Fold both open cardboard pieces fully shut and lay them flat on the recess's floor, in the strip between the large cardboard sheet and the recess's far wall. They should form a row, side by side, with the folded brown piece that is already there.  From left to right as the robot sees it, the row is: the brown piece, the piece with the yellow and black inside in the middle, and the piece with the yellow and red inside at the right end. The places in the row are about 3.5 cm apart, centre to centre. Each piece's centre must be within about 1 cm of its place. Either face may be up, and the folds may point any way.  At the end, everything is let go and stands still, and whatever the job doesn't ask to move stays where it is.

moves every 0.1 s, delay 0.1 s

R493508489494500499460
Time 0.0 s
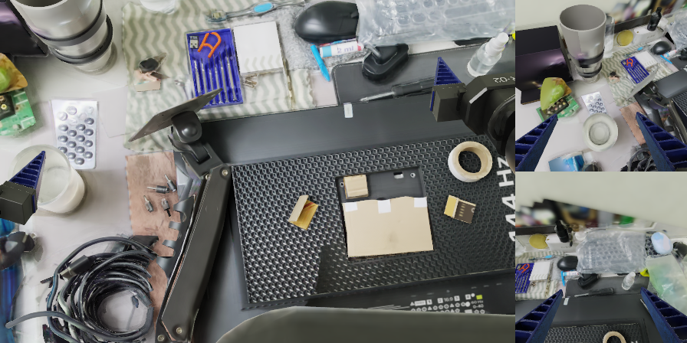C577 R565666323490558581599500512104e572662218 L431671299524562575596497471103e408640184

R486517478489500498460
R483514479490499499460e513498503
R484515478489499499460e520496505
R485517475488498497460
R485515479490498498460
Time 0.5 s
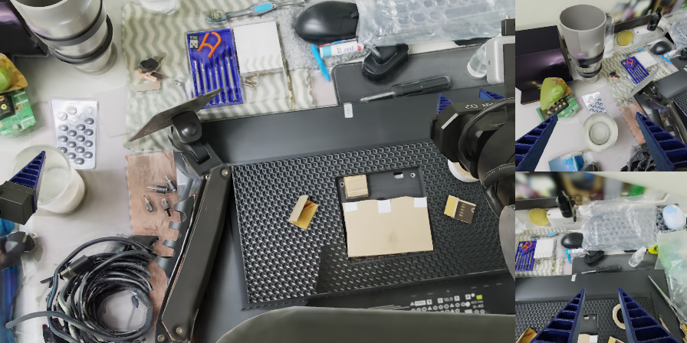C577 R558673313491572569599500512038e575661220 L431671299524562575596497471103e408640184

R485515479489499498470e509497509
R484517476488500498486e512495512
R486516479489499497500
R485516478489499498500
R488517478489498496500
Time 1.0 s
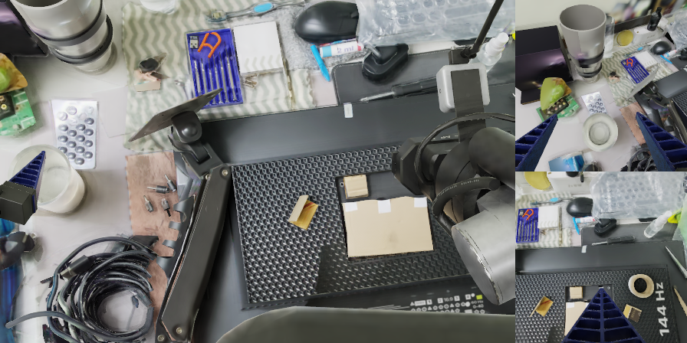C577 R550682301492585552599501512000e583658226 L431671299524562575596497471103e408640184

R489516479490497497500
R494509489494498498500
R495507491495500498500e510487516
R494508489495500499500e509487516
R494508490495499499500
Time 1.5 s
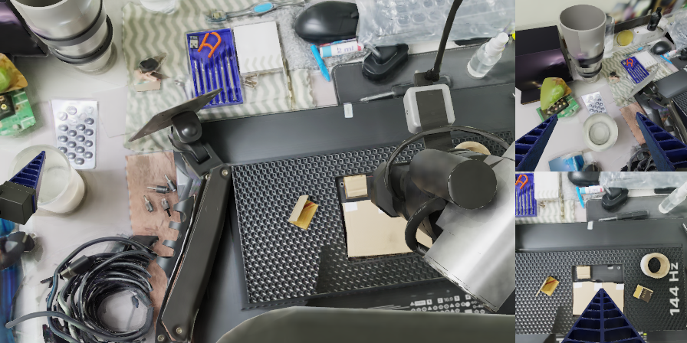C577 R545688293494592540599500514000e596648237 L431671299524562575596497471103e408640184

R495506492495499499500
R495505493496500499500e504490512
R497504495e507488512
R499503496498499499500
R498503496
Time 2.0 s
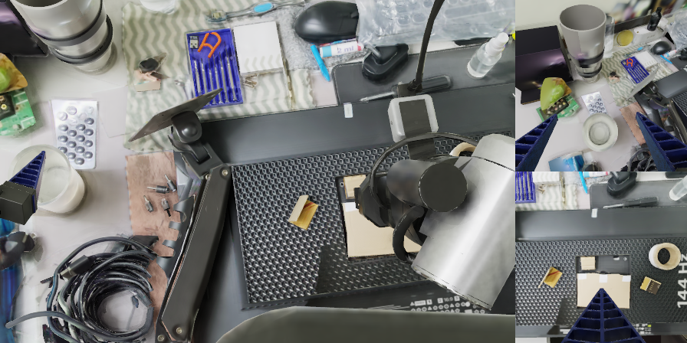C577 R543690289495594534599500515000e598644242 L431671299524562575596497471103e408640184

R498504496498500499500e505489510
R497504495497500499500e507486513
R500502498
hold
Re503495503
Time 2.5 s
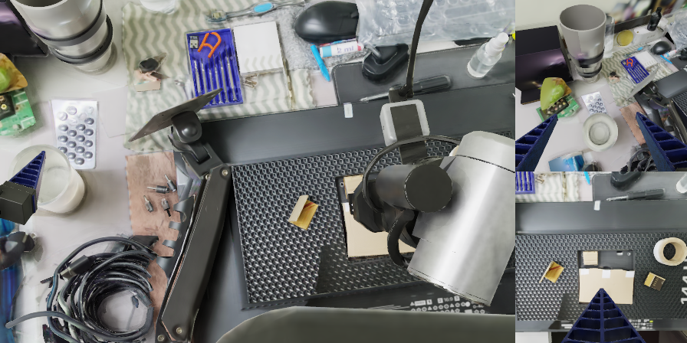C577 R541692287495595530599500515000e600641245 L431671299524562575596497471103e408640184

Re503495503
hold
hold
hold
R497502501499503501500e497501503
R489507504496510502500e487504508
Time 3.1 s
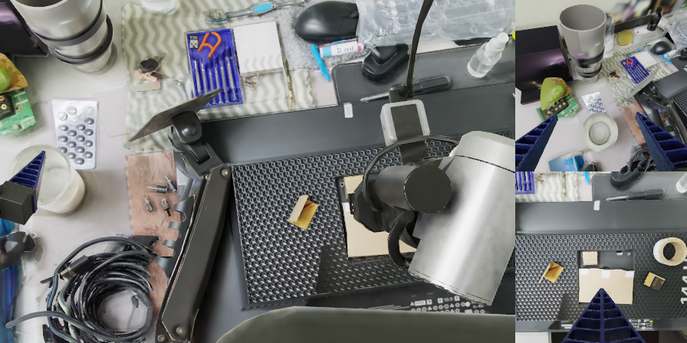C577 R542692288496595530599500514000e599640246 L431671299524562575596497471103e408640184

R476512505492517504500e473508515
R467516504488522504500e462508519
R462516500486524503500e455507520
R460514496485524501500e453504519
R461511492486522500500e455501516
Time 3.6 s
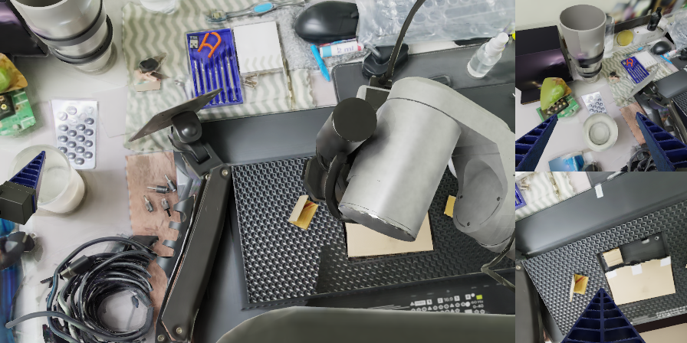C577 R527699289497599513597505478000e584643253 L431671299524562575596497471103e408640184

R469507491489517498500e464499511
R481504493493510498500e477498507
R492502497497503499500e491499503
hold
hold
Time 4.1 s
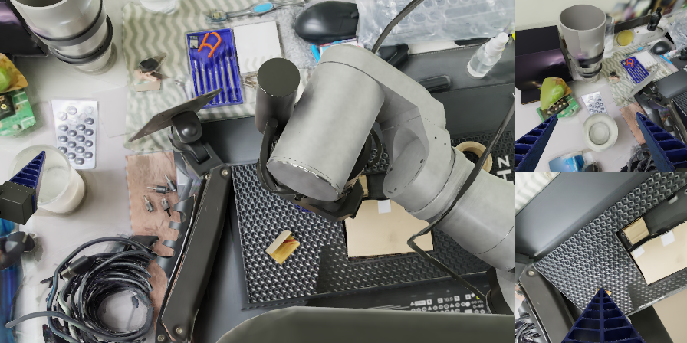C577 R516701286500600499590500457000e571643258 L431671299524562575596497471103e408640184

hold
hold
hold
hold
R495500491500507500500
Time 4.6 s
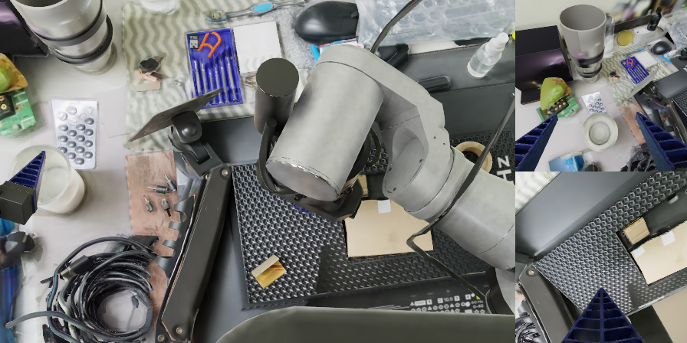C577 R516701286500600499591500458000e570644258 L431671299524562575596497471103e408640184

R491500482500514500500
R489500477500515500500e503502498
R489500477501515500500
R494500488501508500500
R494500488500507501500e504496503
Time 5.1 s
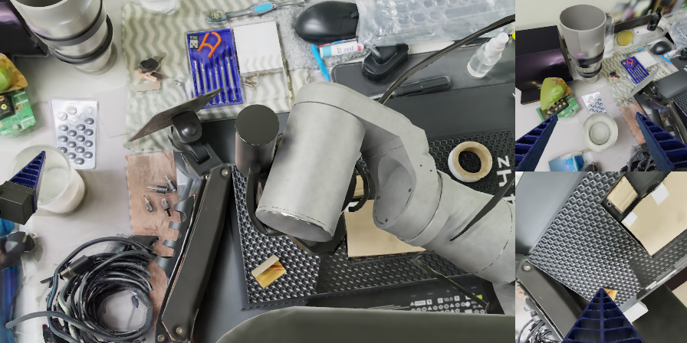C577 R511701277500600500578500438000e570645257 L431671299524562575596497471103e408640184

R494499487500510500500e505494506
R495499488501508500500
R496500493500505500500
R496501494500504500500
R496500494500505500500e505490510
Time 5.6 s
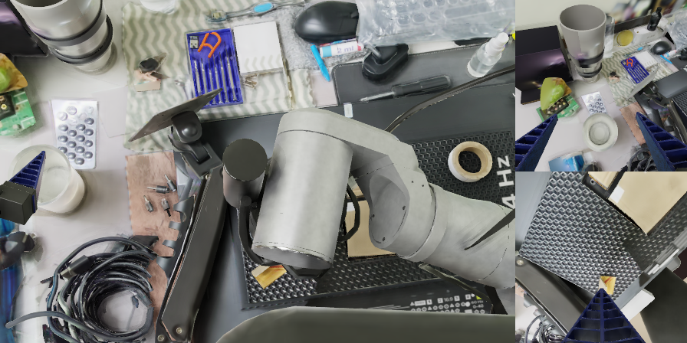C577 R508701272500600499569500428000e571644257 L431671299524562575596497471103e408640184

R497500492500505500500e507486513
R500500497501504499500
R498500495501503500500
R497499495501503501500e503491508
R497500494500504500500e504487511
